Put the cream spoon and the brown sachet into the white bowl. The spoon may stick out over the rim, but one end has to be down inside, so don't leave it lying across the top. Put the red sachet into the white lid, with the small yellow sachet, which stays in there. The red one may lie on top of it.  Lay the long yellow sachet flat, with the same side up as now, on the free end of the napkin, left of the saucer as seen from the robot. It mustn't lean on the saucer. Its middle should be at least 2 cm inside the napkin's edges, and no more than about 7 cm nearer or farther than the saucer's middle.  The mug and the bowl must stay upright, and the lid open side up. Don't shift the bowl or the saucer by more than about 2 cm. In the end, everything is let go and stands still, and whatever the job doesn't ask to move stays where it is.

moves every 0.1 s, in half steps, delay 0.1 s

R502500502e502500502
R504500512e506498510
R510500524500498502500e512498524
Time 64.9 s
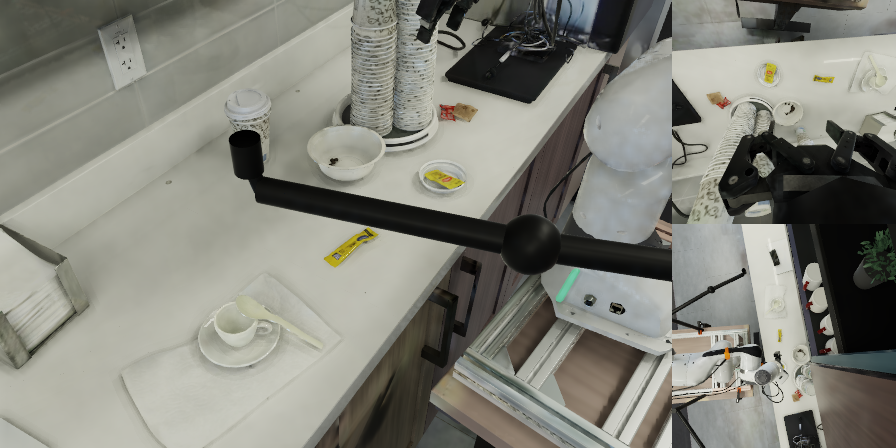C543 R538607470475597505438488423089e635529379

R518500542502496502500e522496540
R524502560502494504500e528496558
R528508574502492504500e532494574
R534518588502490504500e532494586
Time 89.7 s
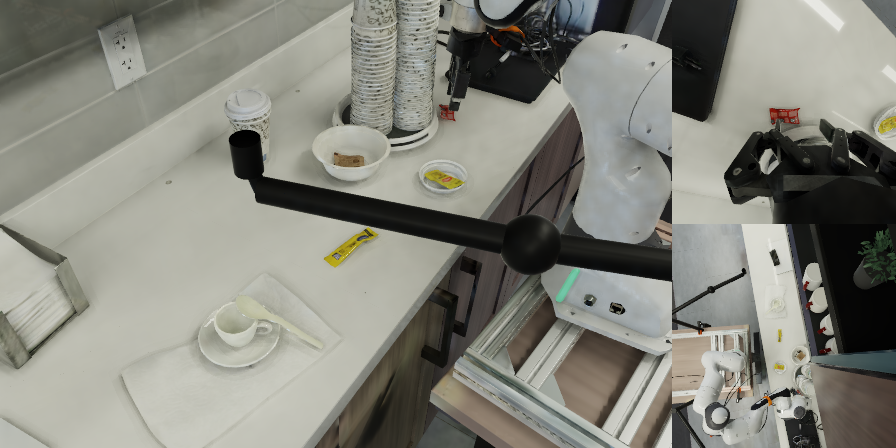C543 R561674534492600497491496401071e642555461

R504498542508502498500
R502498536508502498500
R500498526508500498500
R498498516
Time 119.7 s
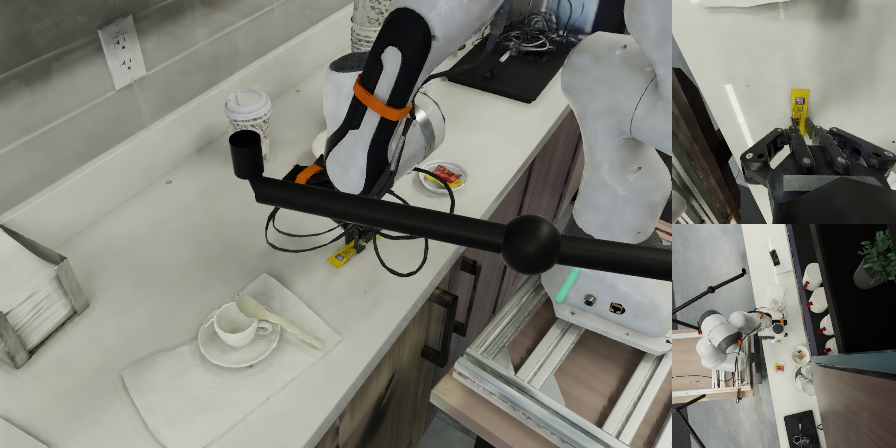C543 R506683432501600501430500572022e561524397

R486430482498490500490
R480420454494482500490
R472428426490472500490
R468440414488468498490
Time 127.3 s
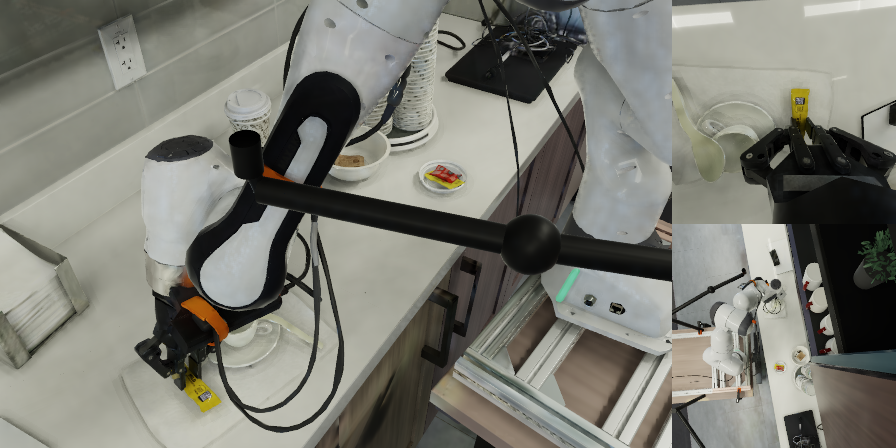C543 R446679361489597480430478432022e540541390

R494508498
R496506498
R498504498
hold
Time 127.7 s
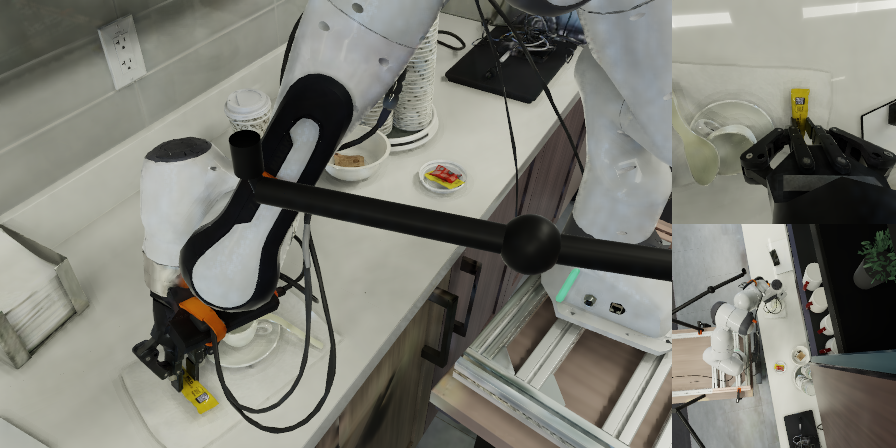C543 R445680361489597479430477432022e539541390

hold
hold
hold
hold
R502498502500500498520
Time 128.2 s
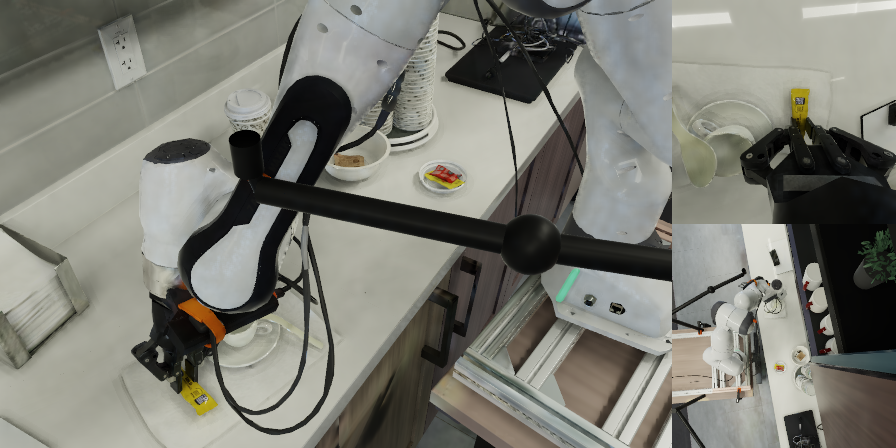C543 R445680361489597479430477432022e539542390

R502498502500500498520
R502498502500500498520
R502496502500500498512
R498472506
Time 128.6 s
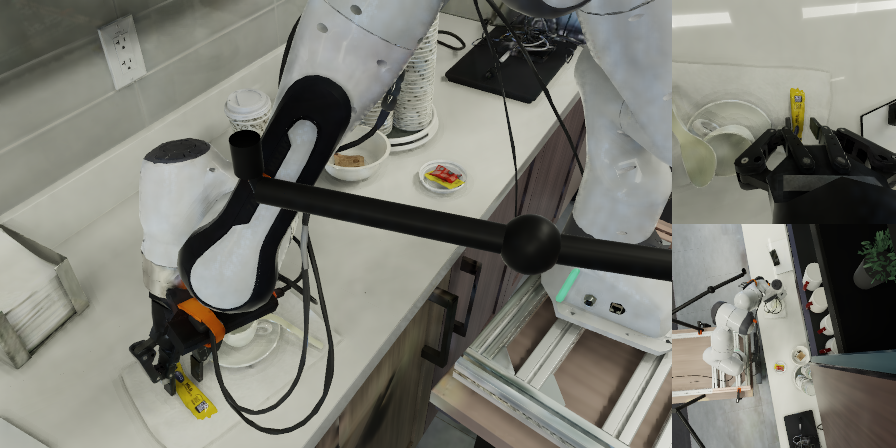C543 R445680361489597479430477432042e539541390

R494446512
R494422518
R496404524
R510400532
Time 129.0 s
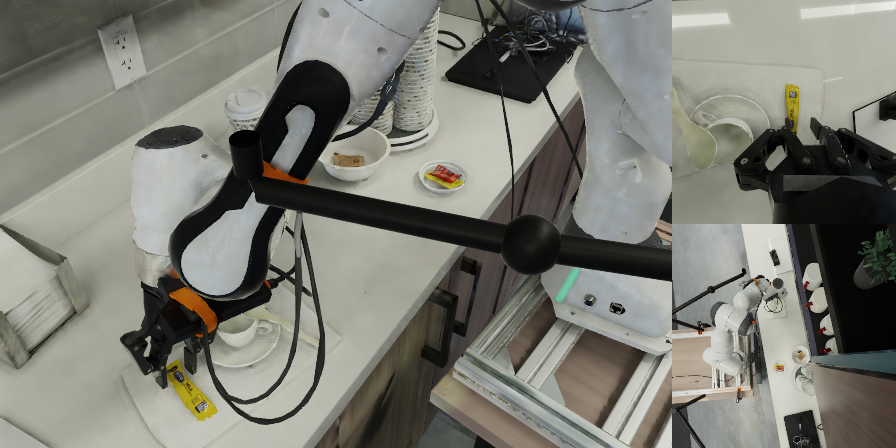C543 R442673362488597477430476433042e542539391

R522404538
R546422546
R568436552
R586456554512494498500
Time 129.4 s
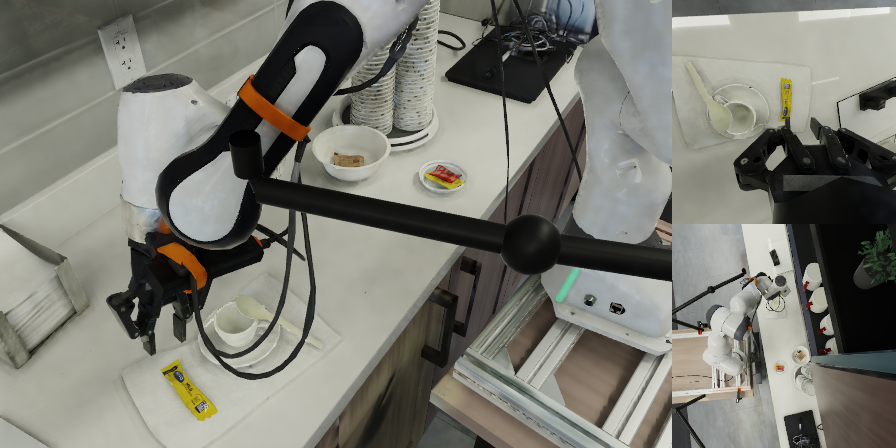C543 R443660367488597477431475432042e549532394

R594466554518486500500
R598476550522478504500
R596480544524476508500
R596486536526474512500
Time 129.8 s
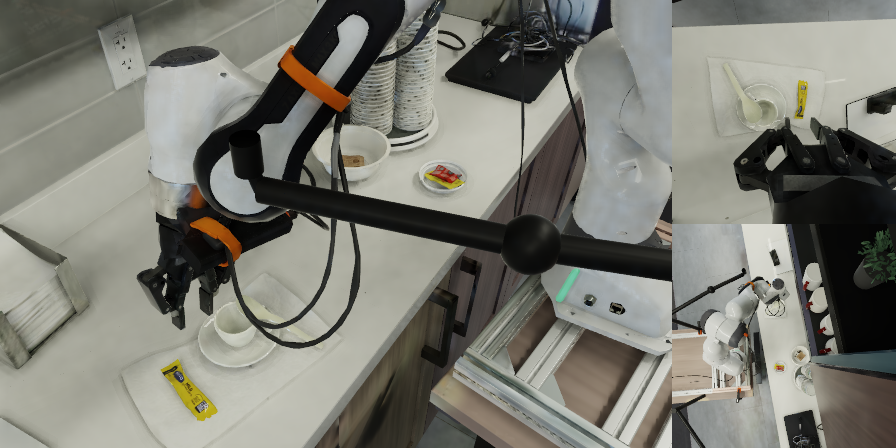C543 R453657373489598484436481425042e556527396

R596490530526472514500
R596494522526472514500
R596496518524474516500
R594498514522476516500
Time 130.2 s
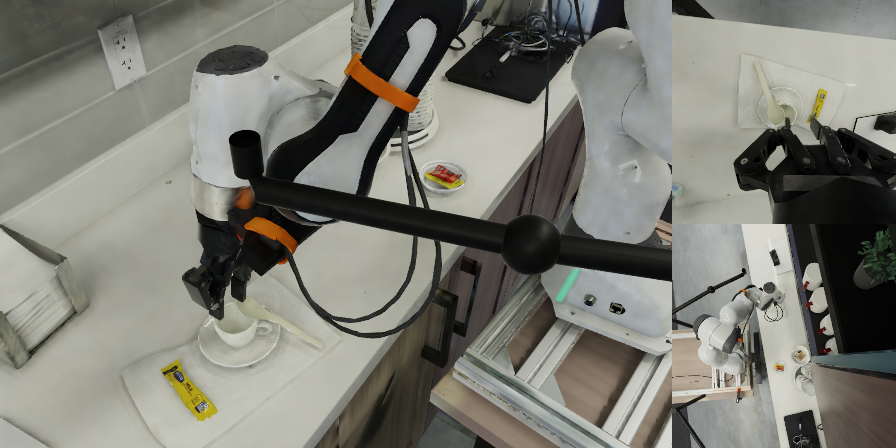C543 R464658377486599495450488414042e564522398

R594500510520476518500
R594502508518476518500
R592504506516476520500
R584514504514476520500
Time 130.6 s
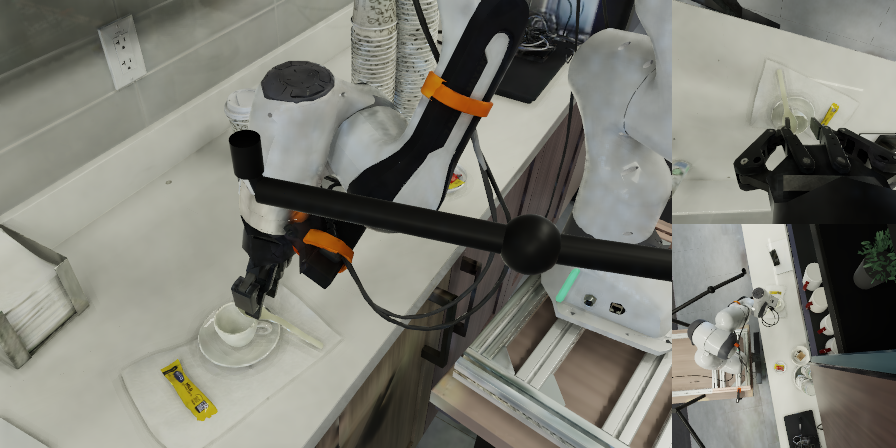C543 R475659380479598505464497407042e570520400

R578526502512476520500
R554544500508480518500
R534554496504486514500
R518550492500492508500
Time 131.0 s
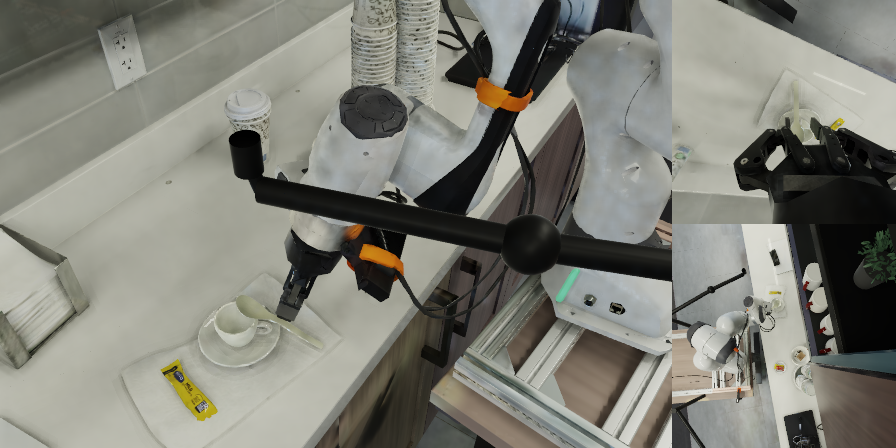C543 R483664382469594510475502403042e571519401

R502550490
R490544486
R486540484
R488536486
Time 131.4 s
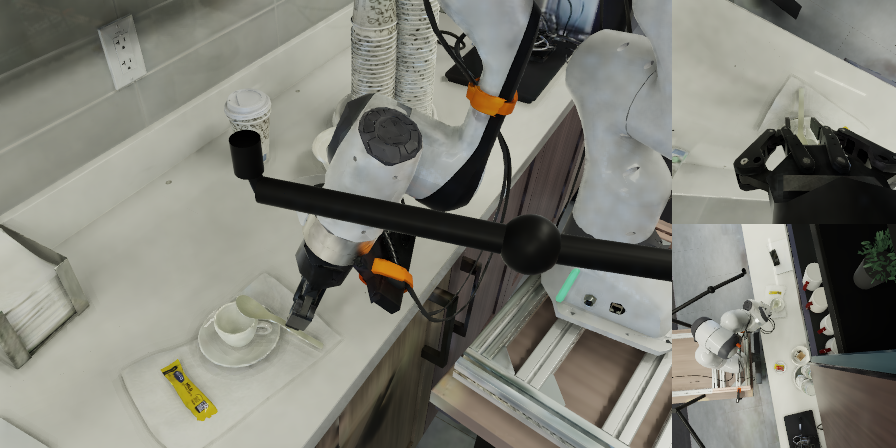C543 R483670383468594510477502403042e565522399

R492528486
R494524486
R494522486
R496522486
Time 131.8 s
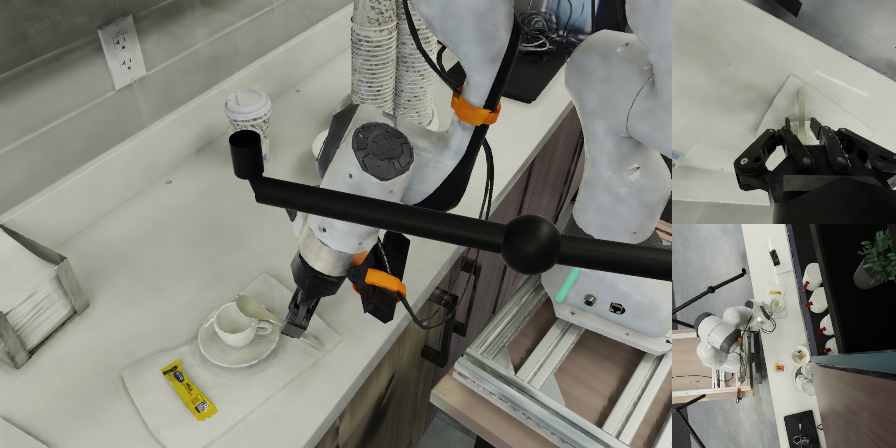C543 R481674383468594510477503403042e561524396

R496522488
R498518488
R500512488
R504508486
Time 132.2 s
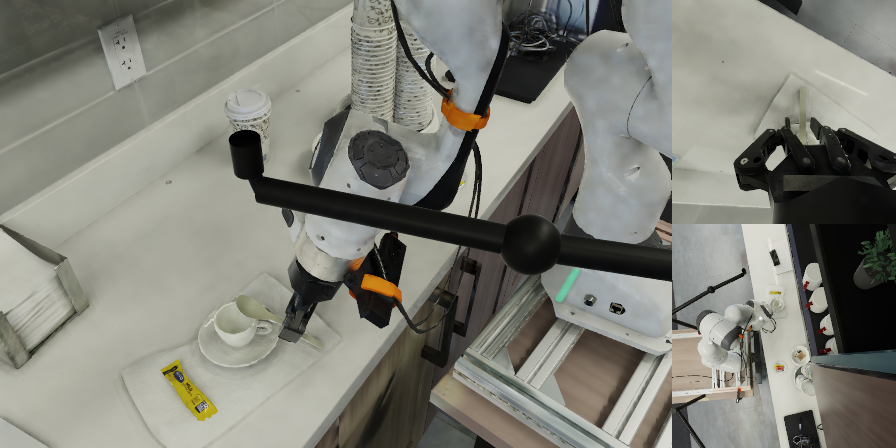C543 R480676383468594511476503403042e558526394

R506504486
R506502486494498500500
R506502486494498500500
R506502490
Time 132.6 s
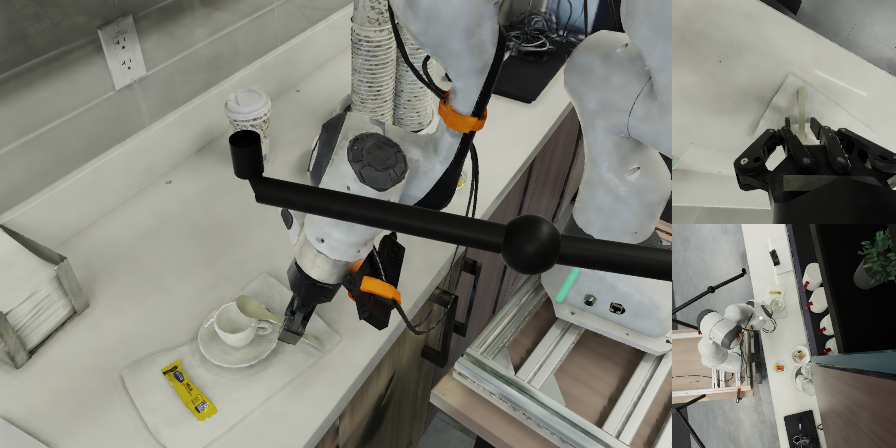C543 R480677382467594509477501403042e558526393

R504502494
R502500496
hold
hold
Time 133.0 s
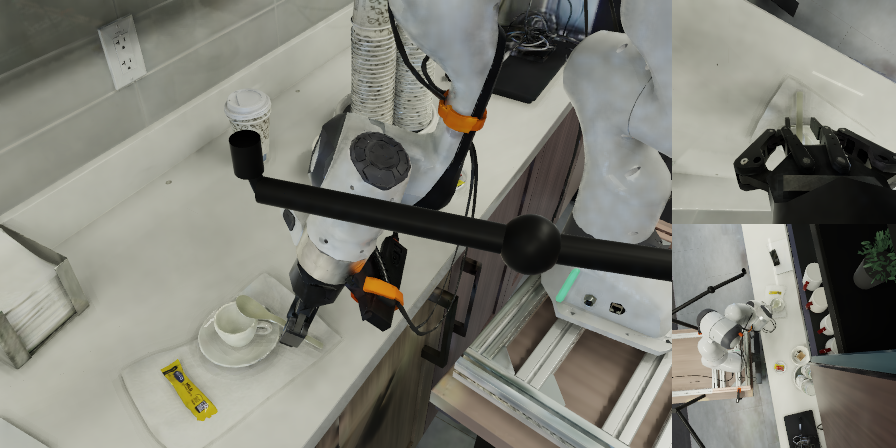C543 R481677381467594508477500403042e558526393

hold
hold
R500500500500502500461
R500500500500502500461
R500500500500502500465
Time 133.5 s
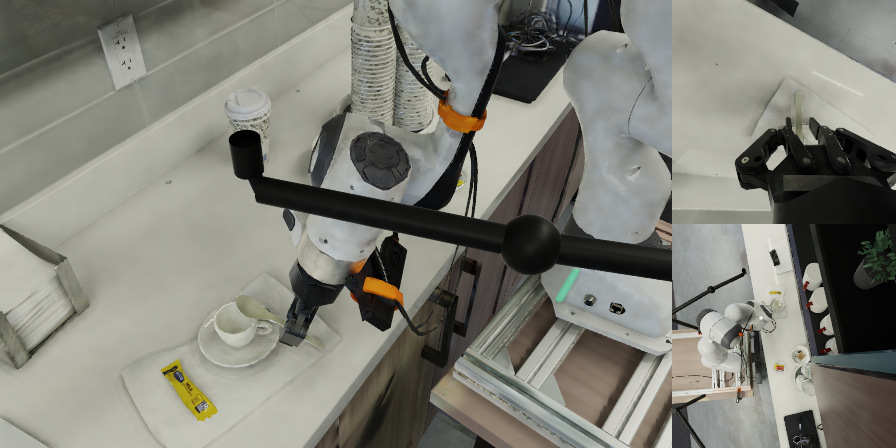C543 R481677381467594508477500403028e558526393

R500500500500500500475
R500500500500500500486
R500500500500500500492
R500500502500500500492
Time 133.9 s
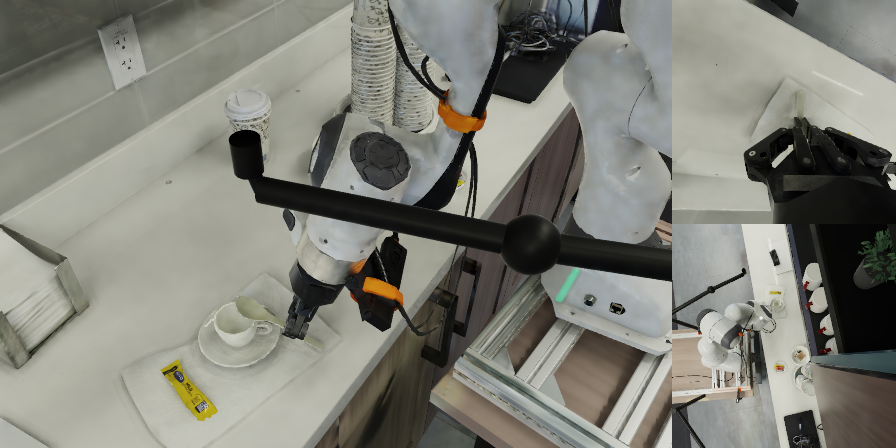C543 R481677381467594508477500403011e558526393

R500500500500500500492
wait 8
R502474502
R506450502
R512426512
R524410526
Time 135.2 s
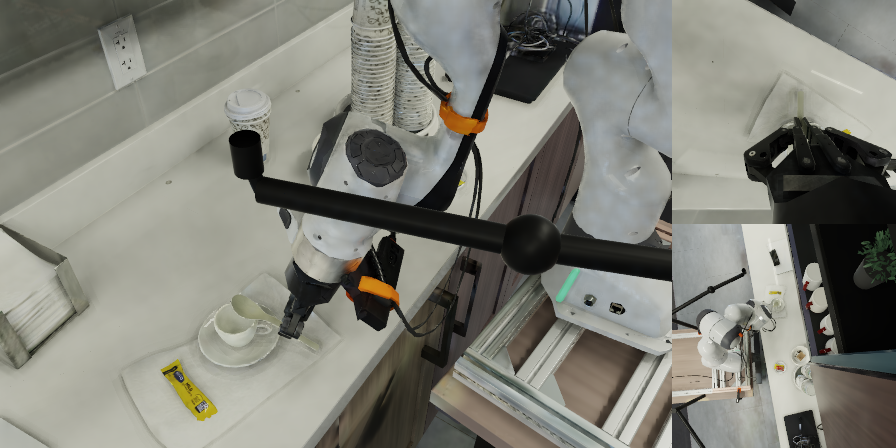C543 R478672380467594507476498403011e562524396

R536414552504506498490
R546422572504514498490
R552444586504518496490
R554462594504520496490
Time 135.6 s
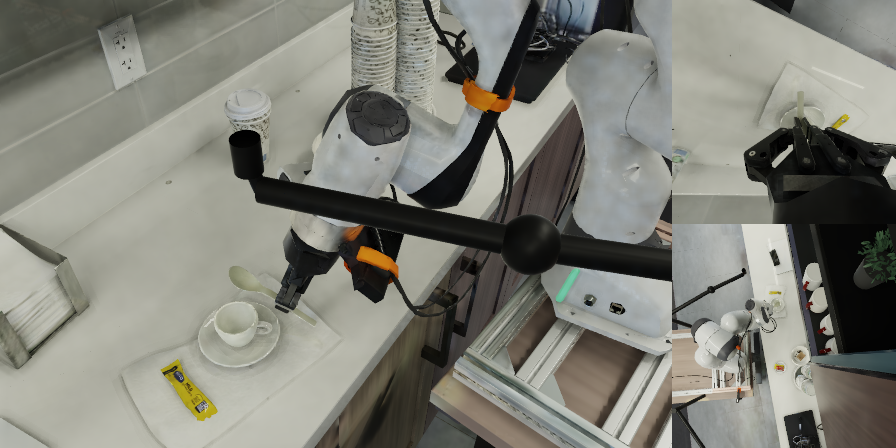C543 R480664387466594509469498405011e570520402

R552474598504522496490
R548480598504524496490
R546482598504524496490
R544482596504524496490
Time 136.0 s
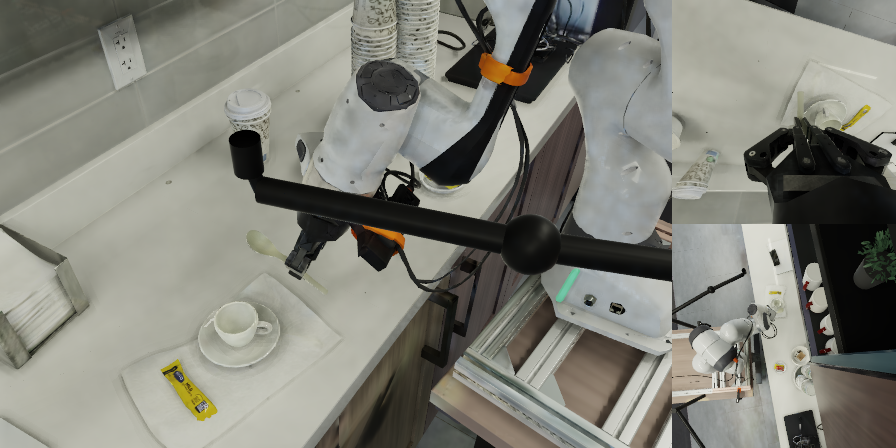C543 R484661400469594513458499409011e576517408

R544482596504524496490
R544482594504526498490
R542482594502526498490
R542482594502526498490
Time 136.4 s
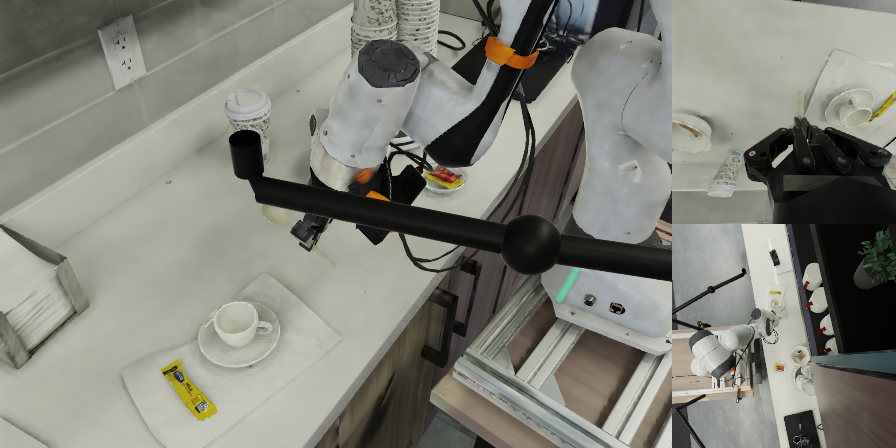C543 R488660413472594518447500415011e581516412

R542482594502526498490
R544482592504526498490
R544484590502526496490
R544484590502526496490
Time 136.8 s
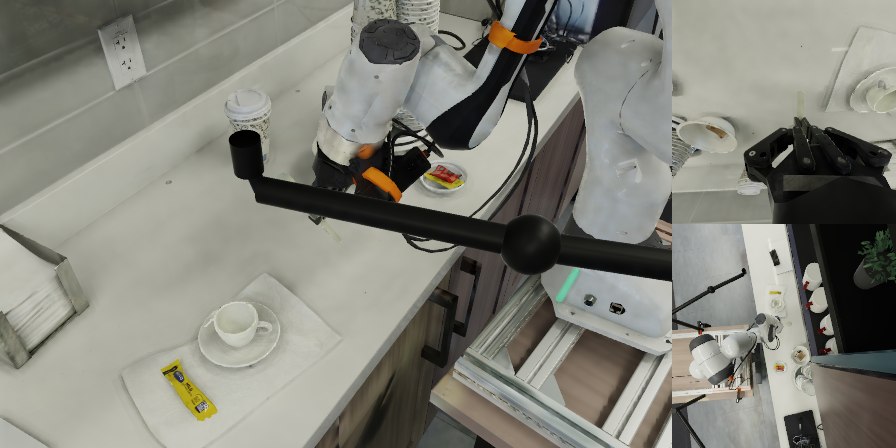C543 R491659427475594521436500423011e585516415

R542484590502526496490
R542486588502526496490
R540488586500526496490
R538490586500526496490
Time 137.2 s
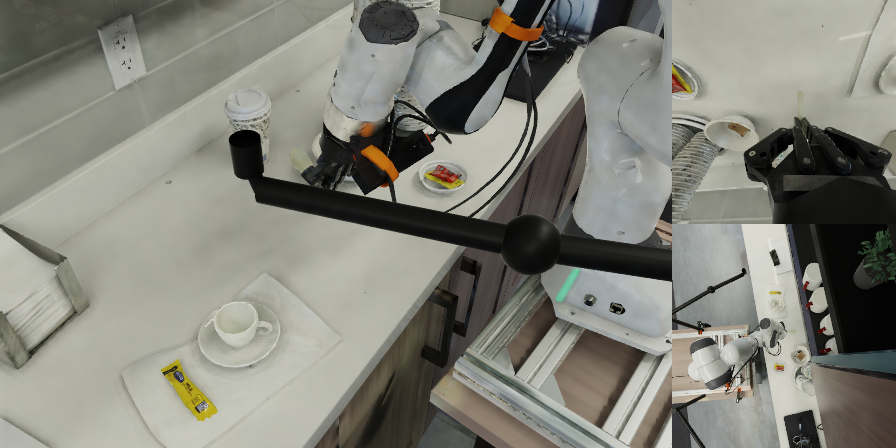C543 R494657440478594525426501433011e588516418

R536492588500526496490
R532492590502526496490
R528492592502526496490
R526494594502526496490
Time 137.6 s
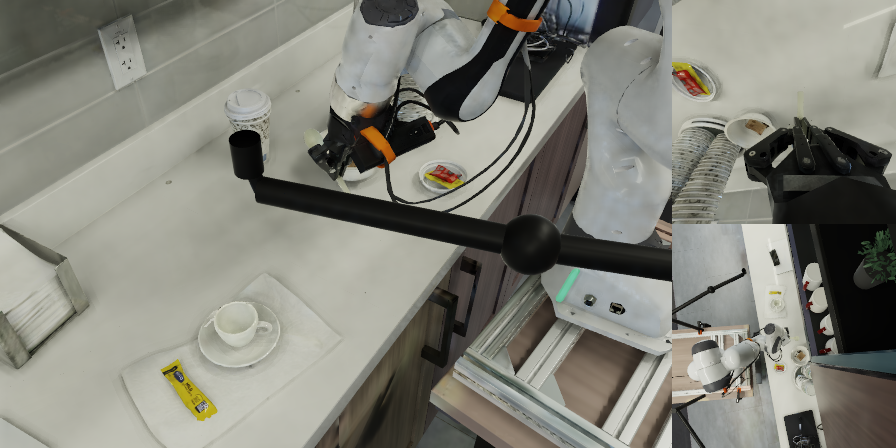C543 R498657452481594527418500443011e589516419

R524496594500526494490
R524500596500526494490
R524502596502524492490
R524504596502522492490
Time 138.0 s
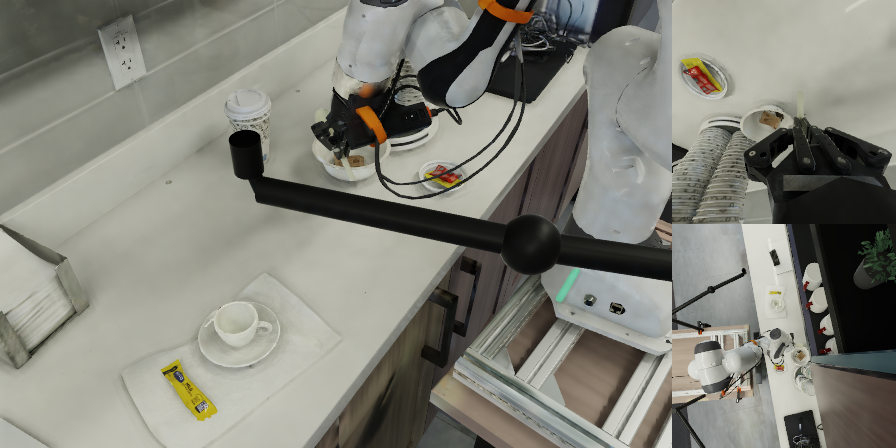C543 R500656465485594529410499456011e588516420

R526504596502522492490
R524504596502522492490
R524512594500516492490
R522520592500512492490
